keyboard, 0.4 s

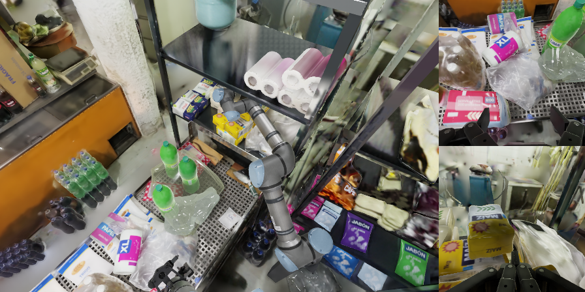R 230 966 1121, 77 39 50, 58 -11 -81, 0. L -174 923 98, -38 87 32, 66 1 76, 87. Camera 1341, 0 81 59, 100 0 0

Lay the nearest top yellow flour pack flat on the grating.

R> a4 s4 x1
